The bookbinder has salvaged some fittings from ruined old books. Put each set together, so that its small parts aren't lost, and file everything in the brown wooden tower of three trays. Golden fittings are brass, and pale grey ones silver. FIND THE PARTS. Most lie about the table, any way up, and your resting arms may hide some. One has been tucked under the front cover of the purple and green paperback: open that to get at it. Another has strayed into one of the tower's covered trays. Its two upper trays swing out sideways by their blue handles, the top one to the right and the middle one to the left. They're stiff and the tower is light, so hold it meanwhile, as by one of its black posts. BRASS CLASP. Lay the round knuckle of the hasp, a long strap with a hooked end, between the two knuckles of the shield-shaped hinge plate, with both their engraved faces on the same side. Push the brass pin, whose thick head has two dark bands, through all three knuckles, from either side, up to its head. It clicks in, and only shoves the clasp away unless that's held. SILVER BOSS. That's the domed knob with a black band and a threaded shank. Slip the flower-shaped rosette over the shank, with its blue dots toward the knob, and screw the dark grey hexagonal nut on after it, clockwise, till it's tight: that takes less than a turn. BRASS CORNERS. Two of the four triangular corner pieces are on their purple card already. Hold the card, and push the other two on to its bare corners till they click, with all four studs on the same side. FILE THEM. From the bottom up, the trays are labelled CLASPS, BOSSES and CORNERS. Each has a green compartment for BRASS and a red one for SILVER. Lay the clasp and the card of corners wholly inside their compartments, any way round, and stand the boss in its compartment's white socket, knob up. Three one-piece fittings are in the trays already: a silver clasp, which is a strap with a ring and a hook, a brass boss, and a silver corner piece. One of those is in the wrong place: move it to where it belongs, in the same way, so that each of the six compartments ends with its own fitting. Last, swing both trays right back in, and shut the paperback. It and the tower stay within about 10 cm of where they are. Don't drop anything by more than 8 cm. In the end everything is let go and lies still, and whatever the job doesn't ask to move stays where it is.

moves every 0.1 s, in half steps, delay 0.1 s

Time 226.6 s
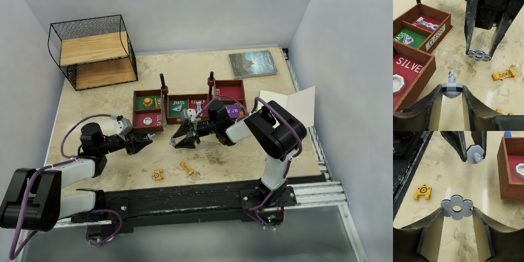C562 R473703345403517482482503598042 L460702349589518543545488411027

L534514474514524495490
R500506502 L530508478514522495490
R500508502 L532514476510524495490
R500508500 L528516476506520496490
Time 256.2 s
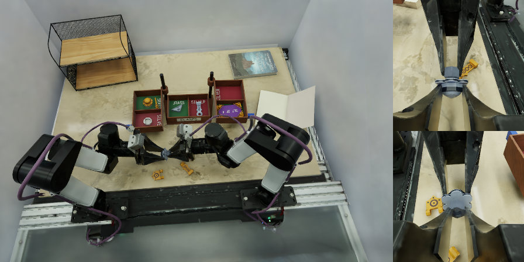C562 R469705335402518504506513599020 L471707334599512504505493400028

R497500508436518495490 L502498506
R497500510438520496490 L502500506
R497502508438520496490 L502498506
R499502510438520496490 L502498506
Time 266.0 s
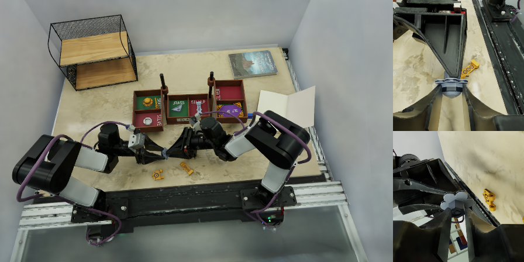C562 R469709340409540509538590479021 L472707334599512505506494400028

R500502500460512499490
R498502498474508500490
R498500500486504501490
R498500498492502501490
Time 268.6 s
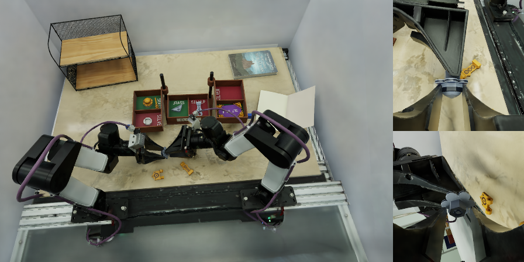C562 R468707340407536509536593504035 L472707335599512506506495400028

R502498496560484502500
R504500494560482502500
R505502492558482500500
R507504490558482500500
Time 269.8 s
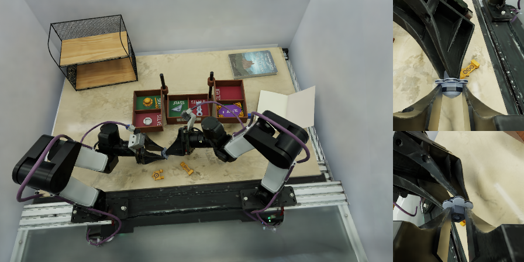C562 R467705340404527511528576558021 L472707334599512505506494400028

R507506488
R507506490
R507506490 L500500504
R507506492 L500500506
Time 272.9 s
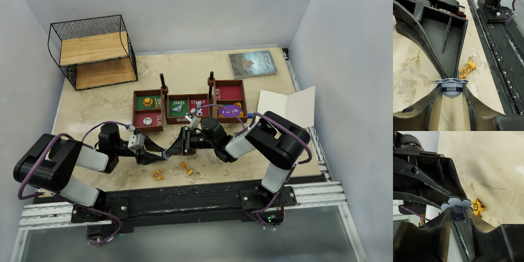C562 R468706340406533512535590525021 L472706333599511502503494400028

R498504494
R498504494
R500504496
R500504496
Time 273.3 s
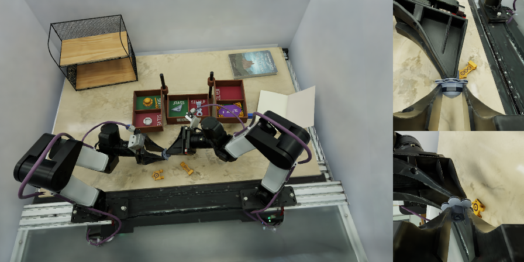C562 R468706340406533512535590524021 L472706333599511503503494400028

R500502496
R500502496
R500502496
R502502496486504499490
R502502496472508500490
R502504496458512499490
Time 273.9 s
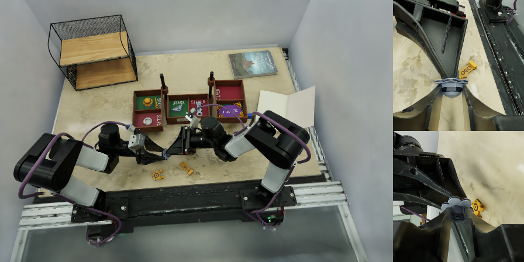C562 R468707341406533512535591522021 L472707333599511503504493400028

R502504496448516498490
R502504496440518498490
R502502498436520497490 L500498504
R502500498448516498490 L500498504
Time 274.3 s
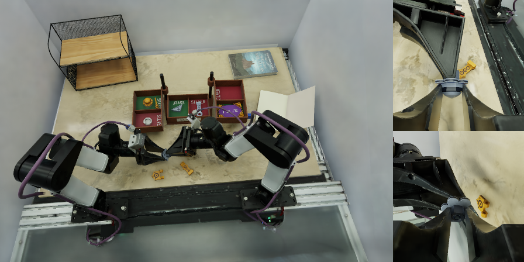C562 R468708340407536510537593501022 L472707333599511503504492400028

R500500498464512497490
R500498500478508498490 L500498504
R500498500486506499490
R500496500492504499490
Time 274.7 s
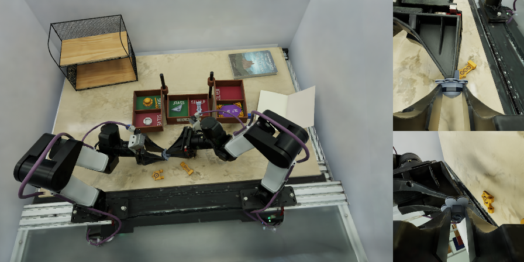C562 R469709341408538509537592488022 L472707333599511503504493400028

R500496500494502500490
hold
hold
R500496500
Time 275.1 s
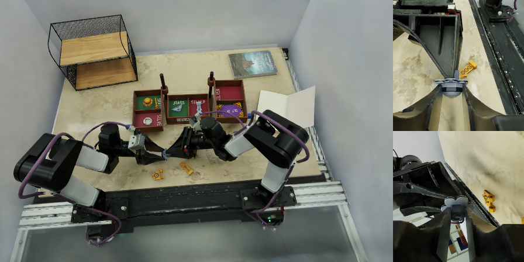C562 R469709341408539509537591484022 L472707333599511503504494400028

R500496500
R500496500
R500496500
R500496500
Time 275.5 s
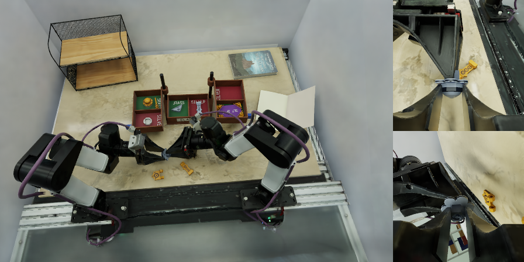C562 R469709341409539509538591483022 L472707333599512503504494400028

R500496500502500502515
R500496500502500502515
R500496500502500502514
R497490510510504505500 L508496476492512497490
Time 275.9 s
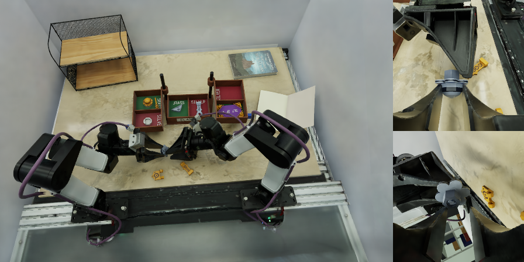C562 R469711338409542504540589479036 L470708340598514516516501401028

R493484520516506507500 L517494455486522495490
R492484522516508507500 L518494451486524493490
R492482522516508507500 L513496455484522493490
R493484518528500506500 L509498461486518495490
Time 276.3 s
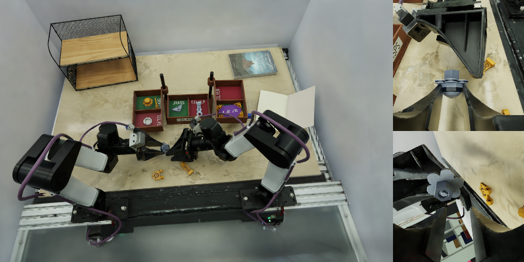C562 R469710339409541505539590480036 L471707339598514513513501401028

R495488512538492505500 L504500466488516495490
R498490506546486503500 L504500472490514495490
R498492502552484502500 L501500480494510498490
R498492500554482502500 L501500488496506498490
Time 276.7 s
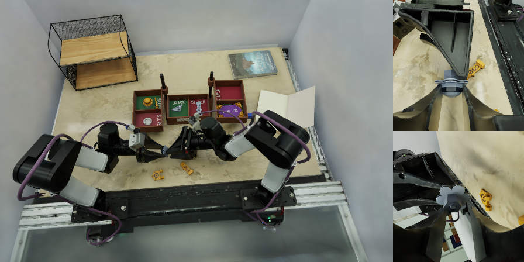C562 R469709339408539508538592496036 L472706335599512507507496400028

R498492498556480502500 L500502494
R500496498556480500500
R500498498556480500500
R500498498556480500500
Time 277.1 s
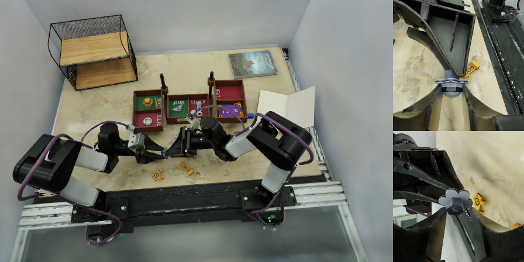C562 R469707339407536509537590522036 L472706334599512505505494400028

R500498498554480500500 L498504502
R500500500540484501500
R500498500526490502500
R500500500516494501500
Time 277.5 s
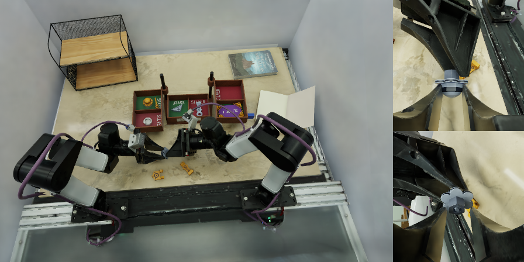C562 R468707338407534509535583543036 L472707335599512505505495400028

R500500498508494501500
R500500498506496500500
hold
hold
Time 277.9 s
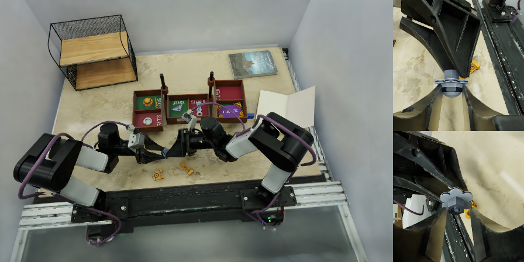C562 R468707338406534510535582546036 L472706335599511505505495400028

hold
R496496502494500502500
R495494508486504501500
R495494510486506501464
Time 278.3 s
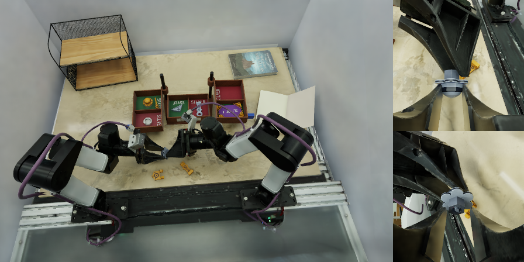C562 R468707338406534509534582546036 L472707334599512505505495400028

R495496510488506501464
R495496510490504499477
R493496510492504501482
R493494510492504501482
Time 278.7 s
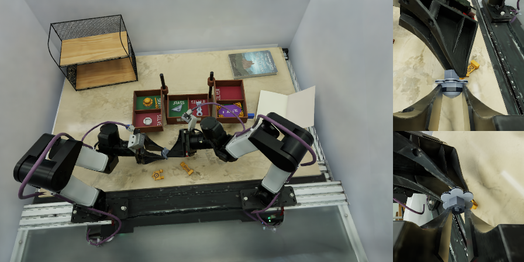C562 R468707338406534509534583545019 L472707334599512505505495400028

R493494510492504501482
R495496510478508500490
R493496508466512500490
R493496508458514501490
R493496510454518501490 L500500504
R493496512452518501490 L502500506
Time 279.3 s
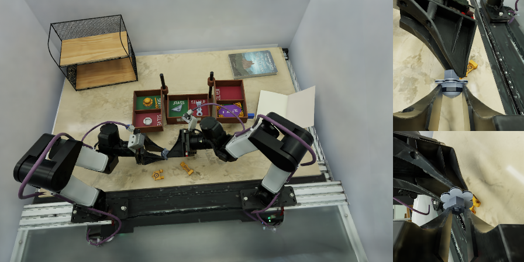C562 R468707337407536507536587534020 L472707334599512504505492400028

R493494512452518501490 L501498508506498500490
R493494514460516501490 L501498508508498501490
R493492514470512502490 L499496508508498501490
R495492512478510502490 L499496508508498501490
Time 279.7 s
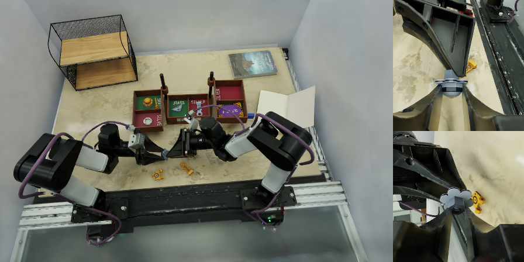C562 R469708338407537507538590520020 L472707334599512504505491401028

R493492512482508503490 L502496506508498501490
R495492512484508503490 L502496506508500501490
R495492512486508503490 L502496506506500500490
R495490510488506503490 L502494504
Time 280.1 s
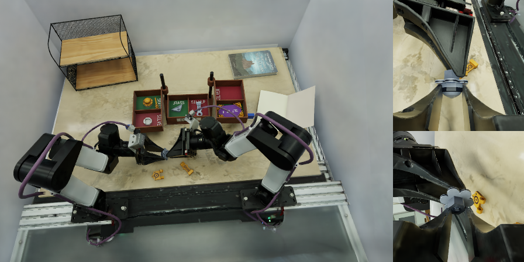C562 R468708338408538507538591516021 L471707334599512505506493400028

R495490508492504501490 L502494502
R495490508496504502490 L502494500
R496492506
R496492504
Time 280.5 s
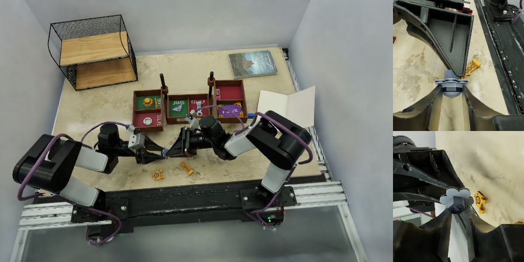C562 R468708339408538507539592511021 L471707335599513506507494400028

R496492504
R496492504
R496492504
R496492504
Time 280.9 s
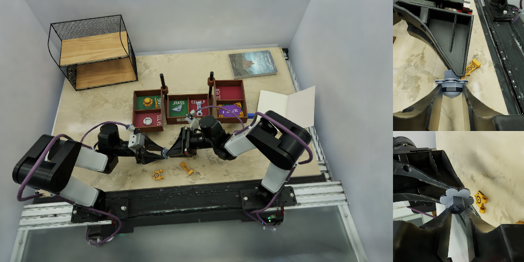C562 R468708339408538507539592510021 L471707335599513506507494400028

R496492504
R496492504
R496492504
R498492504
R498492504504500502516
R498492504506500502516
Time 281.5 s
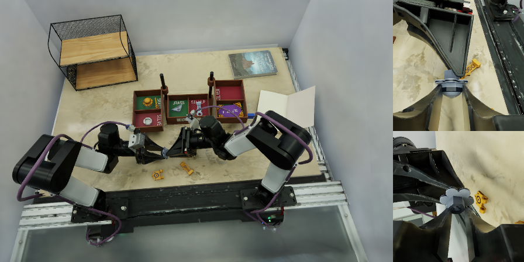C562 R468708339408538507539592509021 L471707335599513506507494400028

R498492504506500502515
R504506496510496499500 L500500494494502498490
R509510493508494499500 L499504490490500499490
R509510491508494499500 L499504490490500499490
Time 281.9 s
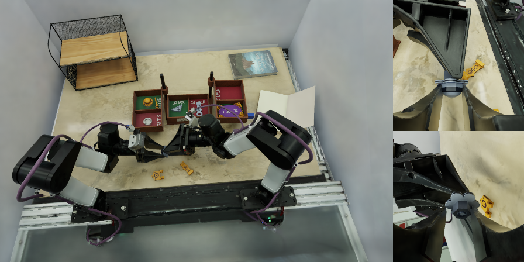C562 R467706341407536509537593507036 L472706336599512507507500400028

R509512491506494496500 L499506490488500499490
R531506492504494494500 L499506490490500499490
R554500496503496492500 L499506490492502499490
R561500510505498484500 L499508490494502500490
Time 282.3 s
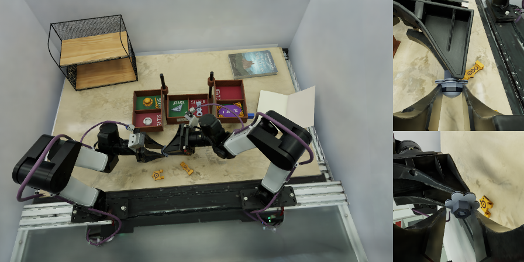C562 R469704341407535509536592513036 L472705336599511507507498400028

R558506524508500476500 L497512490492502501490
R537522539515498465500 L497512490494500502490
R522536552517500455500 L498504494
R515540567522500449500 L496490502484494503490
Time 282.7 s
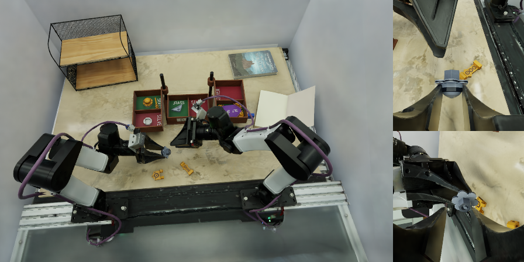C562 R473699348409539515542588524036 L472707335599512506507495400028

R517546575524504446500 L493476514472488504490
R520556582524508442500 L490464521460482505490
R524566584524508440500 L489454535457476507490
R526572586523510437500 L489456539451472508490
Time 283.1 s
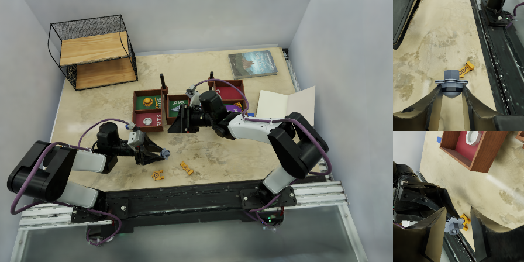C562 R471697361417549526556573539036 L471703334599514507509481402028

R528568590525510438500 L485462539447470510490
R530562562514508451500 L488476531457476509490
R532558562516508451493 L486476531457476509490
R531558566518508451493 L486472531457474509490
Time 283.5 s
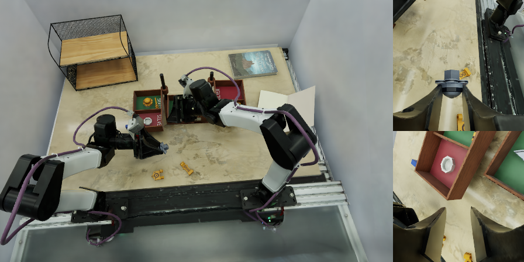C562 R471699373428559536568555548035 L471699338597520512519460410028

R526556584524510448491 L485460535455472511490
R523556592528510446500 L485450539455470511490
R526564588528510444500 L483452539453470511490
R526570584528510442500 L481460535449468510490
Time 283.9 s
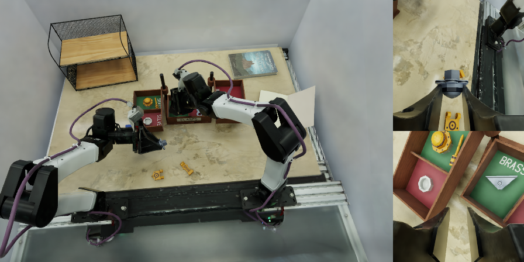C562 R471701387440563550578533553026 L470694342595527516530442424028

R526576582528510442500 L480468533447468510490
R526576580530510442500 L482470531449468510490
R522564550519508455500 L482474533451466510490
R518548525510506469500 L479480535453466511490
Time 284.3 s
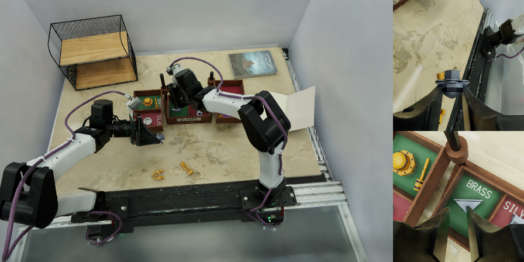C562 R473709400456565562584507553026 L468690346591536520540427445028

R514532507503504480500 L479488537451464510490
R508522503501504488500 L479492539451464510490
R504522500499502490500 L479494541453464511490
R502524498497502492500 L479492541455464511490
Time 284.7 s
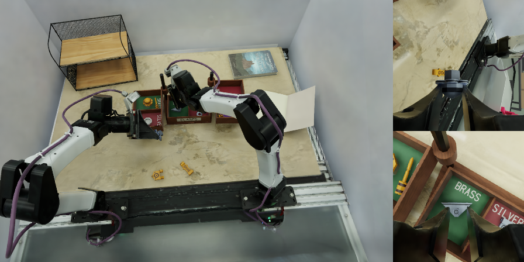C562 R474710401460565565585500553026 L466691350587545522550418471028

R502524496496502494500 L477492540455464511490
R504524494494502494500 L479490541457464511490
R506518494494502496500 L477490538457464511490
R506510494 L477492538457464511490
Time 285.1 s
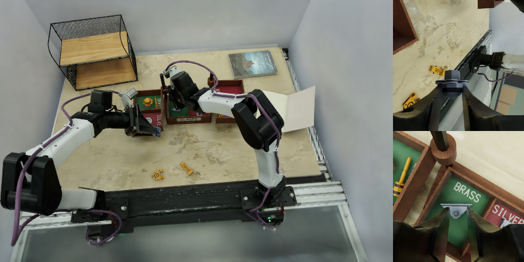C562 R474712401462566565585499552026 L464692355581554523556417499028

R504506496 L477492538457462511490
R502502496 L477492538457462511490
L477492536459460511490
L475490538459460513490
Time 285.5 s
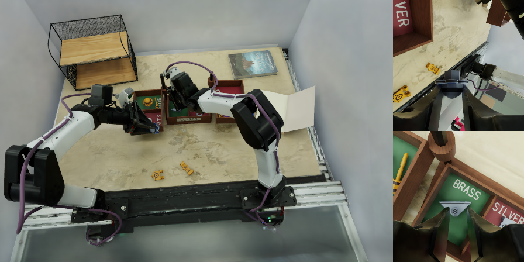C562 R474713401462567564585498552026 L461693359575562522557422526028

L475490538459458513490
L475490538459458513490
L475494536459458515490
L473494534459458515490
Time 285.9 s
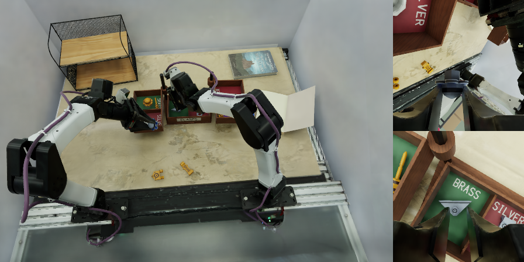C562 R474713401463568564585498552026 L459694363569570520554433551028

L473496536459458515490
L471496534461458515490
L472500532461456517490
L472502530463456517490
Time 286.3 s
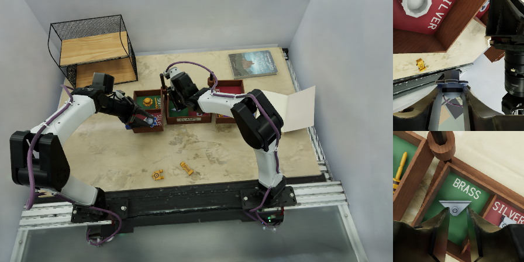C562 R474713401463568563585498552026 L456695367561577516546448572028

L472506530462456519490
L472508530464454519490
L472510530464454521490
L472510528464454521490
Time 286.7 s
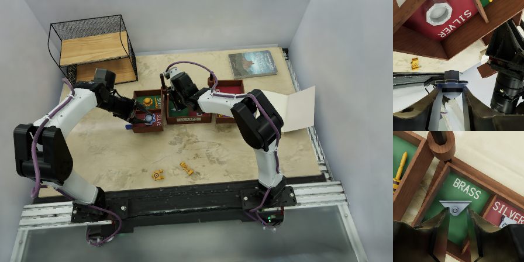C562 R474713401463568563585498552026 L453698370553584512534466588028

L472508530464454521490
L474510528464454521490
L479506518475466518490
L481504515477468518490
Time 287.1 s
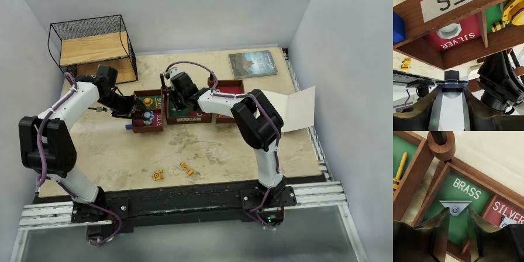C562 R474713401463568563585499552026 L450701374544589507517484597028

L481502511477472516490
L483500515479472517490
L483504515477472516490
L481506513477472518490
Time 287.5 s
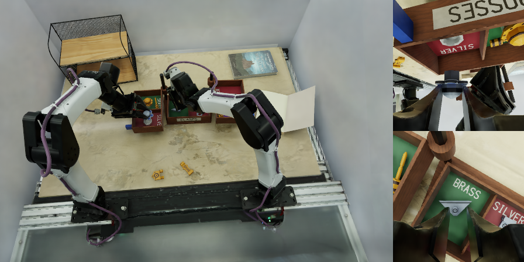C562 R474713401463568563585499552026 L448703376540592503505494600028

L481504511475472518490
L483500507483480515490
L486498503489488511490
L488494497493494510490
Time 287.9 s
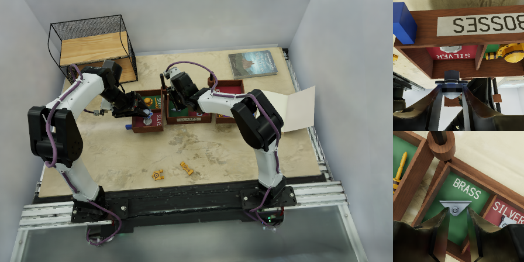C562 R474713401463568563585499552026 L447704377536593499494504600028

L490492499497496508490
L490492499497498508490
L490492501499500508490
L492492501499500508490
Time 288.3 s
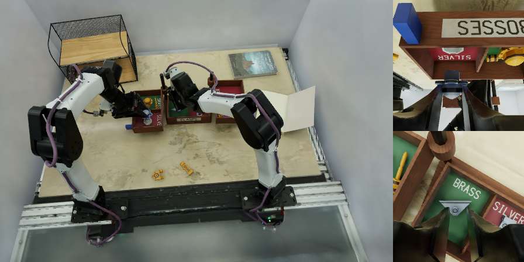C562 R474713401463568563585499552026 L446704377534594498493505600028

L494496500
L496502498
L498504496
hold
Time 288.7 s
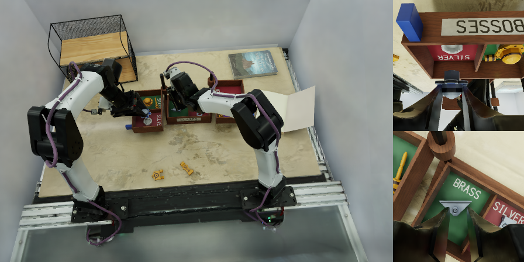C562 R474713401463568563585499552026 L445703377532595498493505600028

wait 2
L504514500
L506526502
L506528502
L504536498
L502536498
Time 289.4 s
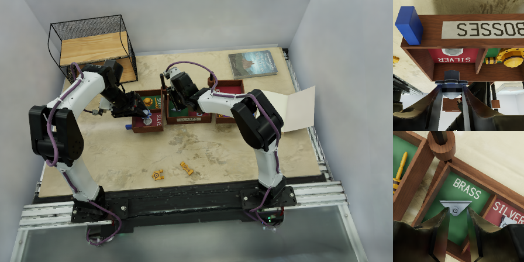C562 R474713401462568563585499552026 L445705377532595497493506600028

L502534498
L502528500
L502528500
L502528500
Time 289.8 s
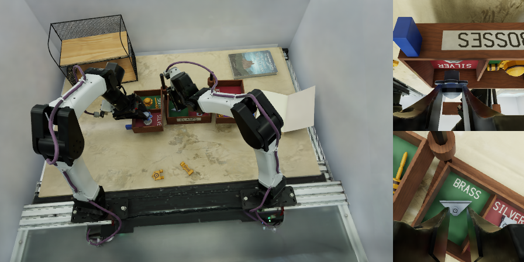C562 R474713401462568563585499552026 L446708377532595497493505600028

L502532498
L502528498
L502522498
L502514498
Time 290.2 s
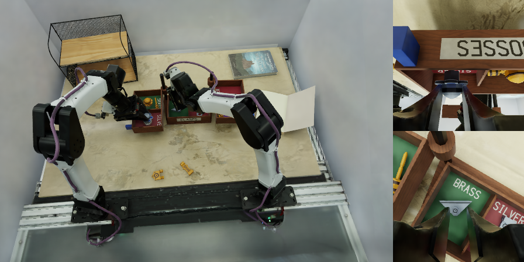C562 R474713401462568563585499552026 L446711377532595497493506600028

L500512498
L500512496
L500512496
L500510496
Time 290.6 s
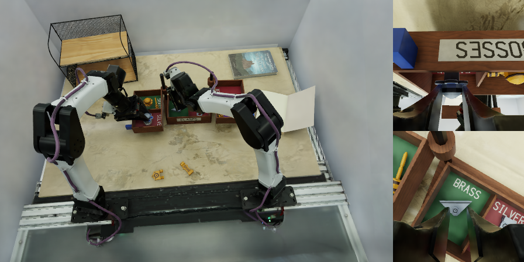C562 R474713401462568563585499552026 L446712376532595497493505600028

L500506498
hold
hold
hold
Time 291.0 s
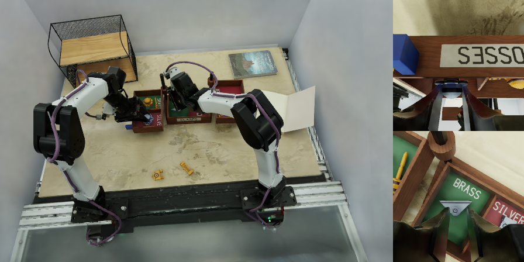C562 R474713401462568563585499552026 L446712376532595497493505600028

hold
L500506498498500500490
L500512498496500500490
L500512498
L500512498496500500490
L500512498496500500490
